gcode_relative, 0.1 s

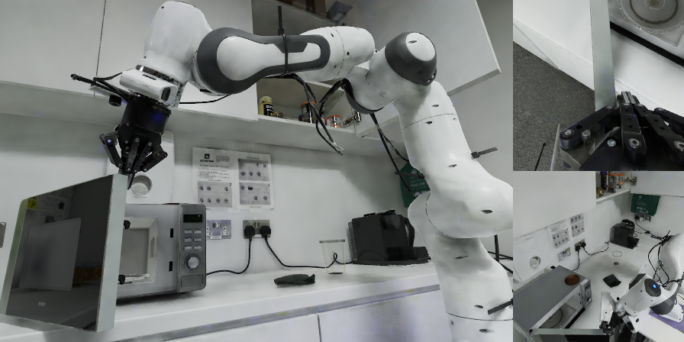R 195 634 249, 45 26 -86, 52 -85 2, 0. Camera -351 599 124, 88 -39 27, -39 -92 -5

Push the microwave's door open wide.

G91 G1 X-7.3 Y10.6 Z-0.2 A0.4 B-0.4 C1.1 S0.2
